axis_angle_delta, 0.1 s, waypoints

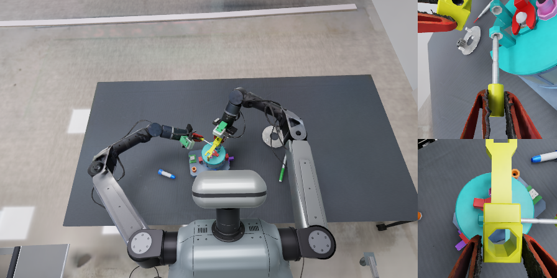R 442 2 224, -49 35 -80, 58 82 0, 28. L 473 91 180, -1 -87 -49, -58 41 -70, 13. Camera 23 44 1189, 40 1 -92, -3 -100 -2

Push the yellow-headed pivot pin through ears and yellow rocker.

right position: 0.1 0.0 -0.9; gripper: 0.0
left position: 0.1 0.0 0.0; rotation: 0.22 -0.44 0.87 0.7; gripper: 0.0
